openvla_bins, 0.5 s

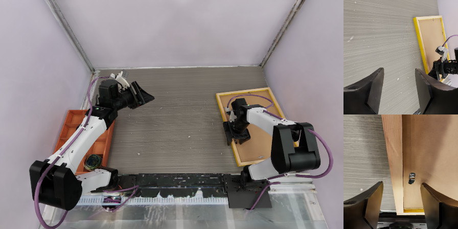R 320 140 871, 3 48 87, 99 -12 3, 55. L -108 -72 770, 60 -40 69, 67 -22 -71, 48. Camera 859, -2 -50 -87

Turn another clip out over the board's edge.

127 128 131 128 129 128 143 128 128 128 128 128 128 138
